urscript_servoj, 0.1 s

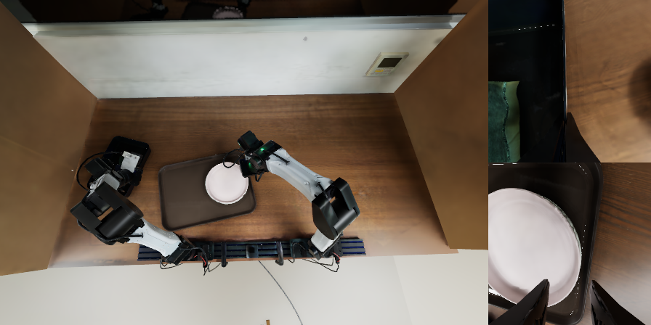R joints 37 106 79 -51 -7 25, 299 9 103, 9 24 -97, 26 -94 -21, 36. L joints 46 110 63 -19 27 61, 340 492 38, 57 -6 -82, -29 -95 -13, 3. Camera 21 32 913, 36 -1 -93, -3 -100 0
servoj([0.6510, 1.8424, 1.3860, -0.8967, -0.1269, 0.4359]) # right
rq_move(159) # right
servoj([0.8032, 1.9283, 1.0917, -0.3233, 0.4718, 1.0698]) # left
rq_move(246) # left

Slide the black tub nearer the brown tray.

rq_move(158) # right
servoj([0.6878, 1.9689, 1.1523, -0.2788, 0.4097, 0.9205]) # left
rq_move(255) # left
